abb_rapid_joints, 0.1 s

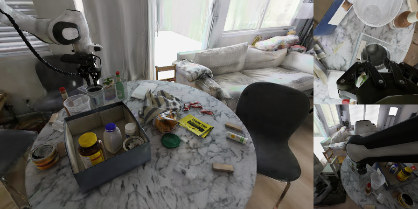R joints 51 38 -41 -90 25 118 -15, 649 220 158, -2 -3 -100, -33 94 -2, 40. Camera 230 -506 551, 67 47 -57, 57 -82 0
MoveAbsJ [51.3,38.1,-40.7,-89.7,25.2,118.1,-15.1], vmax, fine, tool0;
g_MoveTo 40.3;

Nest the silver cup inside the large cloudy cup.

MoveAbsJ [49.4,40.5,-37.8,-91.2,28.2,123.8,-17.2], vmax, fine, tool0;
g_MoveTo 40.5;
